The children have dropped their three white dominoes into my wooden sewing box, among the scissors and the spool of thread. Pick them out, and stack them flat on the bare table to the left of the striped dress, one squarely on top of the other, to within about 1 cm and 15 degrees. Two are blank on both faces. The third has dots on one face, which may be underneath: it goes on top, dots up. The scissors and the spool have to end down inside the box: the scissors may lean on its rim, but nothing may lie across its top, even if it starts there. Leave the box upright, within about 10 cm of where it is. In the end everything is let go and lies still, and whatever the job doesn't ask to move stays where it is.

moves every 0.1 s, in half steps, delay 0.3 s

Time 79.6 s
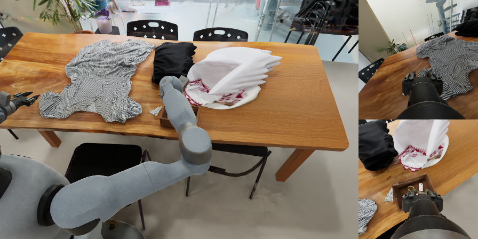C553 R508737443522592532582501442039e512653332 L292736476510545589591531473039e257690323

R516540506
R513538511e488500519
R511542510e488498519
R514528507
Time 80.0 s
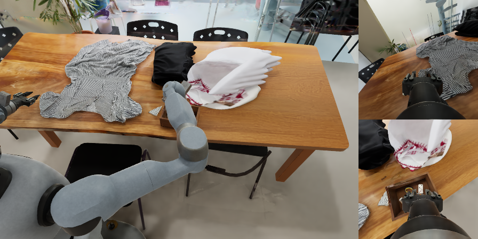C553 R511747446522592532582501442039e510657335 L292736476510545589591531473039e257690323

R512520507
R509520504
R507518502
R507516502
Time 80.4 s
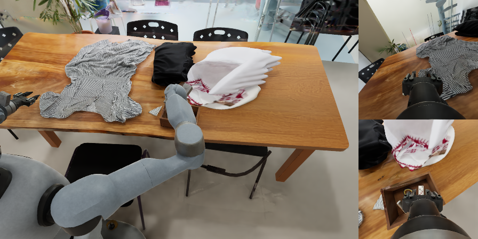C553 R513754448522592532582501442039e508657338 L292736476510545589591531473039e257690323

R505516503e493490512
R505516503e493488514
R508510506
R507506502500502500474
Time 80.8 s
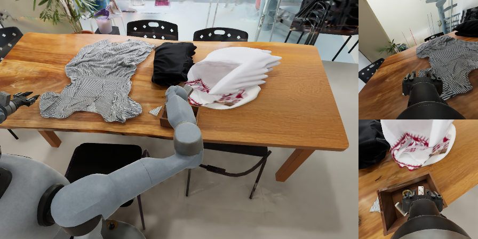C553 R513757449522592532582501442039e507658340 L292736476510545589591531473039e257690323

R504504499500502500474
R502502500500500500482
R502502500500500500489
R501502498500500500489
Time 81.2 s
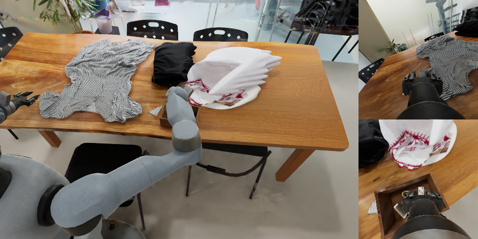C553 R514759450522592532581501442028e506657342 L292736476510545589591531473039e257690323

R501502498500500500489
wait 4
R501492498 L515500503501502504500
R501482498 L530498505503504505500
R500452502 L549494507506506507500
R498428507 L553492508509508510500
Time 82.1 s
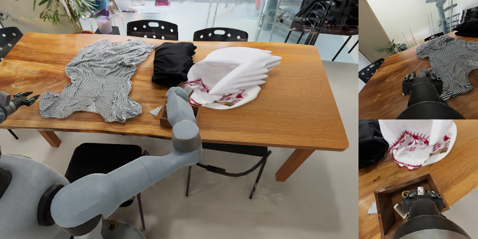C553 R514759449522592532581501442025e506657341 L292736476510545589591532473039e257691323

R496426509 L553492506506508509500
R490430509 L549492507506506507500
R484428510502500501490e503464495 L549490509506506509500
R481420515505500503490 L551494506506508509500
